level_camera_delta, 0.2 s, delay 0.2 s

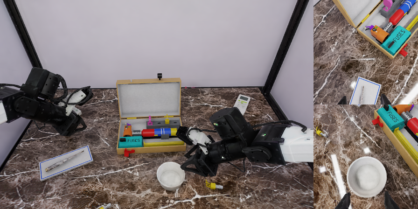R 85 539 372, -70 68 22, 38 10 92, 42. L -258 489 486, 31 81 50, 73 13 -67, 44. Camera 663, -1 65 76, 100 1 0

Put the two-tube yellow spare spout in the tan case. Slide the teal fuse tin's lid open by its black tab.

R439502486508468496492 L534509509493522508492
